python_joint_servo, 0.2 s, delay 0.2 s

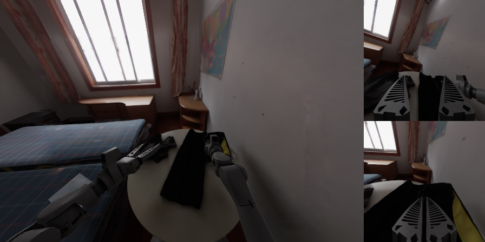R joints -62 2 -12 -121 -2 -47 -16, 619 -173 109, 89 -8 -45, -6 -100 7, 9. L joints 99 15 -28 -144 -47 27 -25, 439 204 261, 87 -46 -14, -39 -84 37, 119. Base. Camera 49 26 668, 84 1 -54, 0 -100 -2
right.servo_j([-1.075, 0.043, -0.212, -2.116, -0.038, -0.822, -0.272])
right.gripper.move(0.009)
left.servo_j([1.732, 0.255, -0.489, -2.515, -0.821, 0.472, -0.432])
left.gripper.move(0.119)
base.move(0.000, 0.000, 0.000)

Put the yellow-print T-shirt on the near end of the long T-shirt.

right.servo_j([-1.068, 0.045, -0.212, -2.158, -0.038, -0.881, -0.272])
right.gripper.move(0.000)
